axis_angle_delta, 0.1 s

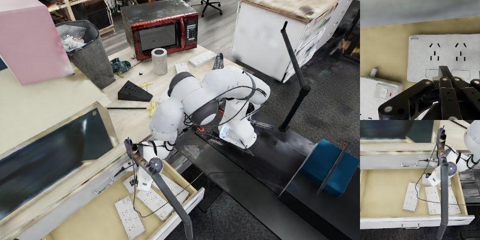R 551 -218 -231, 15 -44 -89, -98 4 -18, 0. Camera 760 334 921, -47 -46 -76, -70 71 0

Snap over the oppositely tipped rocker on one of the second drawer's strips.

position: 0.7 -0.3 -0.2; rotation: -0.64 -0.11 0.76 2.1; gripper: 0.0
